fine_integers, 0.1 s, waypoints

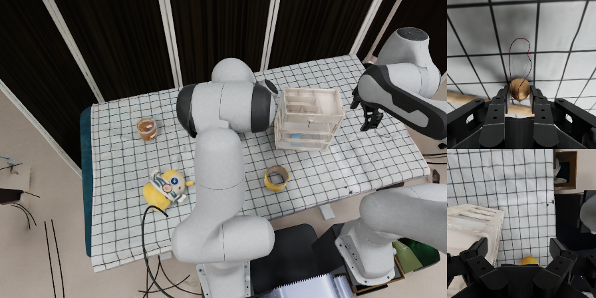R 324 -259 304, -2 1 -100, -100 3 2, 85. L 503 164 26, -1 53 -85, -100 -1 0, 26. Camera -188 284 1106, 50 -9 -86, -17 -99 0
32411,-25889,30357,21836,-22499,-323,8494,50251,16428,2592,-19174,18965,5570,2569

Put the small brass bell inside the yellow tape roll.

32408,-25891,30354,21836,-22498,-324,8493,50124,16422,2896,-19177,18985,5584,11
